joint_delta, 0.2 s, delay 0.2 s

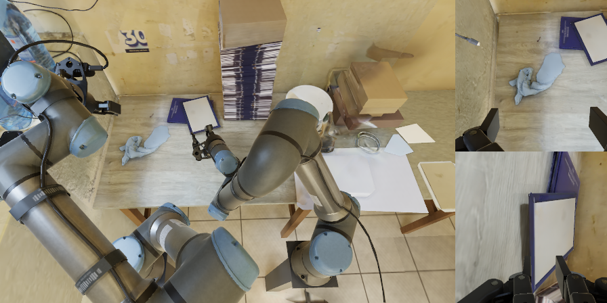R joints -29 -127 -126 32 55 -65, 546 79 63, 80 26 -53, 51 16 85, 26. L joints -44 -53 -111 -84 71 41, 372 371 420, 49 2 -87, 1 -100 -2, 87. Camera -132 14 1024, 51 -2 -86, -2 -100 1

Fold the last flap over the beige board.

R502517496486498502499 L500500500500500500499
